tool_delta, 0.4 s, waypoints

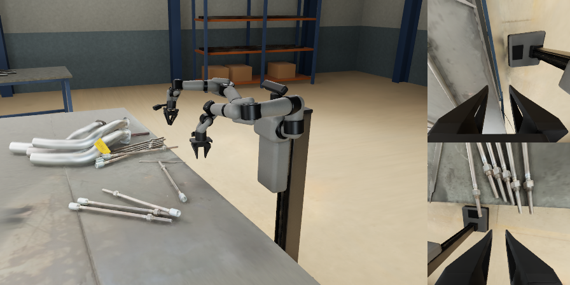R -263 665 2161, -9 97 -21, -46 14 88, 24. L -64 711 1746, 0 100 0, 95 0 31, 39. Base. Camera 795, 0 34 94, 100 0 0

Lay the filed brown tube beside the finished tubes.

R500500500500500500501 L500500500500500500499 B519504503
